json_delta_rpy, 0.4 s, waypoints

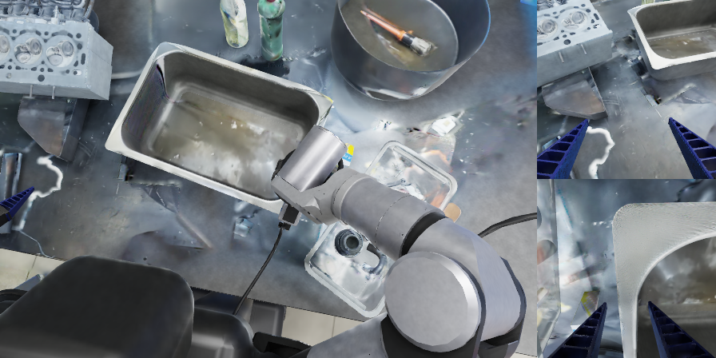R 379 -203 123, 13 -2 -99, 20 98 1, 53. L 251 420 217, 77 -30 -57, -37 -93 -2, 103. Camera 182 -169 874, 24 6 -97, 17 -98 -2

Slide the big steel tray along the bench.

{"right": {"position": {"x": 0.3, "y": -0.5, "z": -5.5}, "rotation": {"roll": -0.1, "pitch": 0.1, "yaw": -0.1}, "grip": 0.47}}
